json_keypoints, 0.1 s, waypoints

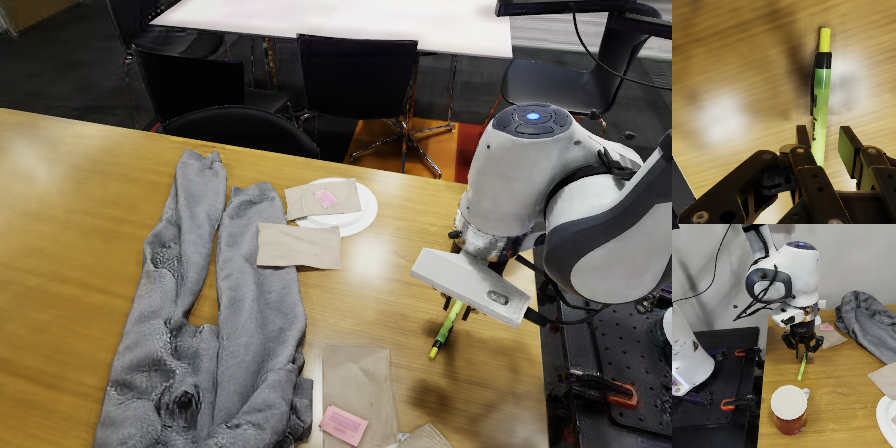R 376 26 51, 1 0 -100, 94 -34 0, 28. Camera 475 416 605, 17 -68 -72, -97 -24 0
{"arm": {"points": [375.5, 25.6, 170.8, 353.4, 34.1, 50.7, 398.8, 17.9, 50.9]}}

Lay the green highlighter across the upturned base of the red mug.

{"arm": {"points": [379.8, 24.4, 149.6, 356.6, 32.0, 29.7, 402.6, 16.1, 29.6]}}
